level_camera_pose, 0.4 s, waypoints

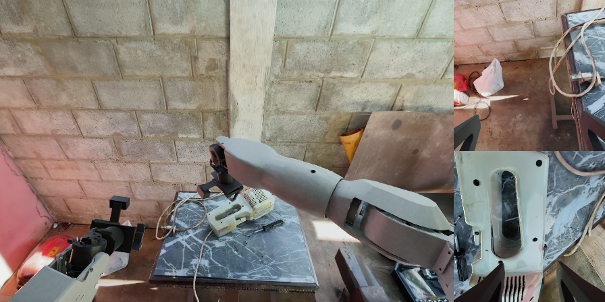R 4 587 560, 8 99 13, -54 -6 84, 47. L -303 568 407, -8 64 76, 99 17 -4, 89. Base. Camera 708, 0 58 82, 100 1 0
R501647390508599513446494584047 L424642352492564576599517496089 B500500500

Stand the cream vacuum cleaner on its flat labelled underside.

R502655391508599512446494584047 L424642352493564577599516496089 B500500499
